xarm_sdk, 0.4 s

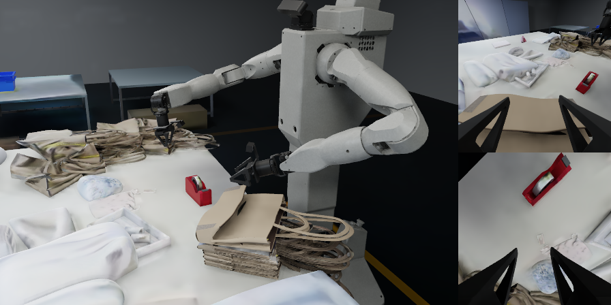R 555 -455 258, -13 10 -99, 59 81 0, 56. L 436 164 315, 78 -53 -32, -56 -83 -1, 85. Base. Head 0 52. Camera 992 1588 960, -33 -88 -34, -94 35 0
right.set_servo_cartesian([555.0, -455.0, 258.0, 179.9, -9.4, 144.0])
right.set_gripper_position(533)
left.set_servo_cartesian([436.2, 164.2, 315.2, -177.7, -71.3, -36.6])
left.set_gripper_position(800)
base.move(0.0, 0.0, 0.0)
head.move(0.0, 52.0)

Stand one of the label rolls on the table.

right.set_servo_cartesian([554.9, -454.9, 257.9, 179.9, -9.4, 144.0])
right.set_gripper_position(530)
left.set_servo_cartesian([436.2, 164.2, 315.2, -177.6, -71.2, -36.6])
left.set_gripper_position(806)
base.move(-0.3, -12.0, 2.2)
